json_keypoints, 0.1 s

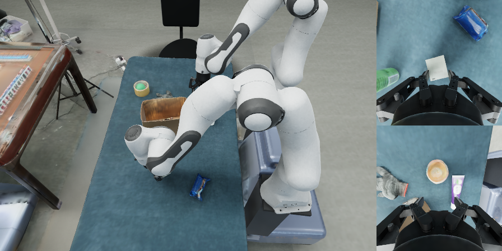R 385 -233 110, 1 18 -98, -99 12 1, 85. L 543 237 60, -17 -5 -98, -45 89 4, 52. Camera 344 744 1101, 7 -60 -79, -99 -12 0
{"right": {"points": [384.2, -255.3, 228.0, 437.3, -239.3, 109.3, 333.1, -227.2, 110.7]}, "left": {"points": [564.0, 242.2, 178.0, 527.0, 268.7, 61.4, 559.2, 204.6, 58.7]}}

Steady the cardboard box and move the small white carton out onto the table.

{"right": {"points": [335.6, -235.9, 216.8, 388.2, -232.3, 96.8, 284.2, -218.3, 97.6]}, "left": {"points": [558.0, 244.8, 160.0, 531.7, 248.6, 41.9, 547.8, 220.4, 41.9]}}
